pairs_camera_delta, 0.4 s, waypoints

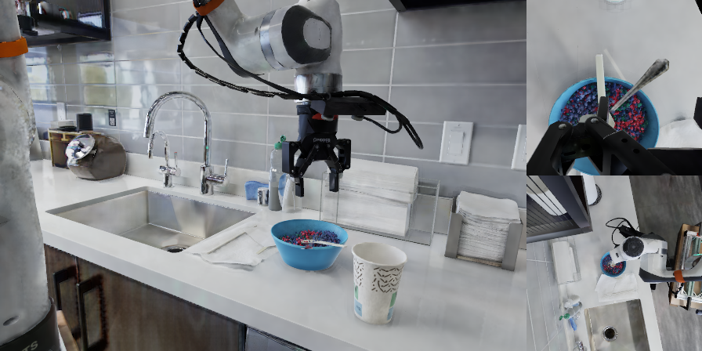R 105 32 670, 2 99 15, -89 9 -44, 76. Camera 358, 3 -98 -21

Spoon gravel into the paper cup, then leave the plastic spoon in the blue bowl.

position x=-40 y=-13 z=-27 rotation rx=+2.2 ry=-1.8 rz=+1.6 grip=+8
